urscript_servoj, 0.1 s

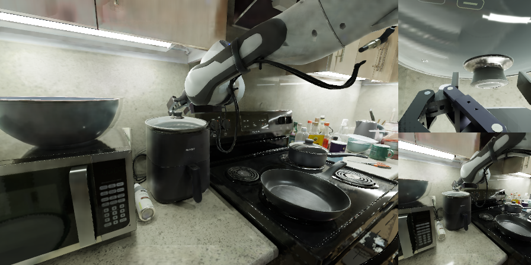R joints 22 29 -7 -87 6 168 -2, 838 235 345, 75 21 -62, -26 97 0, 72. Camera 163 451 423, 88 -42 -22, -42 -91 3
servoj([0.3791, 0.5094, -0.1196, -1.5268, 0.1045, 2.9345, -0.0333])
rq_move(44)

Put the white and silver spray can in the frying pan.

servoj([0.3982, 0.4165, -0.1331, -1.6257, 0.0933, 2.9380, -0.0235])
rq_move(46)
